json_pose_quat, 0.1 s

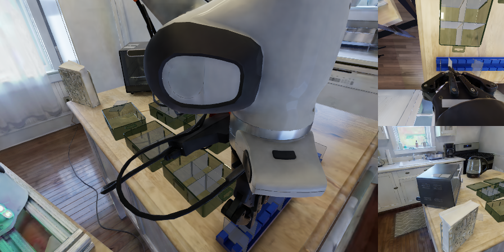R 229 -533 55, 0 0 -100, 96 -30 0, 2. Camera 9 -560 384, 71 45 -54, 52 -85 -4
{"arm": {"position": [0.229, -0.533, 0.055], "rotation": [0.003, 0.805, 0.593, 0.000], "gripper": 0.002}}

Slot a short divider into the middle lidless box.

{"arm": {"position": [0.229, -0.533, 0.083], "rotation": [0.001, 0.805, 0.594, -0.001], "gripper": 0.000}}
